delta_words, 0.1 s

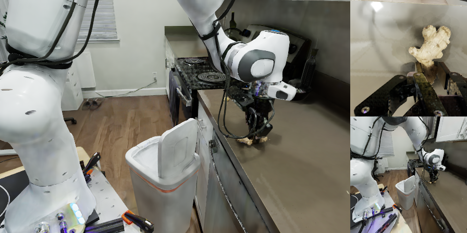R 271 426 639, -1 100 0, -17 0 99, 26. Camera 445, 0 47 88, 100 0 0

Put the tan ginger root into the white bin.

R left 2 up 52 tipaway 0 close 25
